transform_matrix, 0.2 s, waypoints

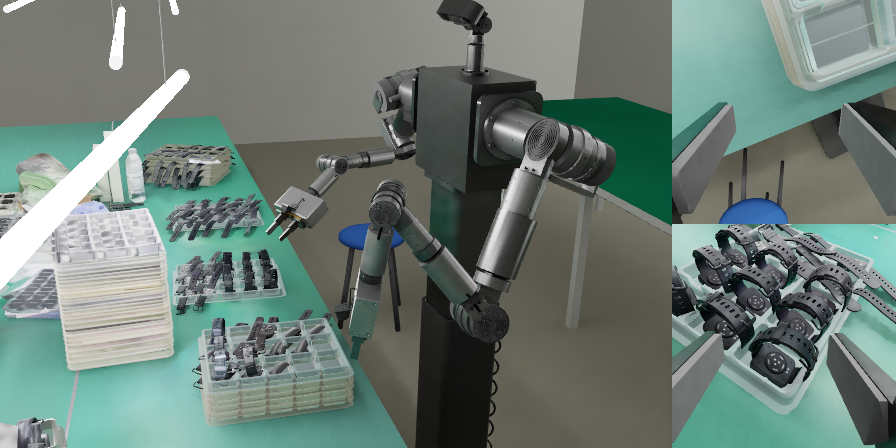R 397 -415 107, 78 31 -54, 41 -91 7, 51. L 453 388 167, 10 -19 -98, -43 -89 13, 50. Camera 936 1619 903, -32 -88 -34, -94 34 0
right matrix: 0.474 0.405 0.782 0.397 0.274 -0.912 0.307 -0.415 0.837 0.068 -0.543 0.107; gripper: 0.051
left matrix: 0.897 -0.429 0.102 0.453 -0.406 -0.894 -0.192 0.388 0.174 0.131 -0.976 0.167; gripper: 0.050

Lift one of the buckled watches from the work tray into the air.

right matrix: 0.461 0.531 0.711 0.415 0.377 -0.842 0.385 -0.420 0.803 0.091 -0.589 0.109; gripper: 0.038
left matrix: 0.829 -0.548 0.111 0.454 -0.507 -0.821 -0.263 0.381 0.235 0.162 -0.958 0.174; gripper: 0.038
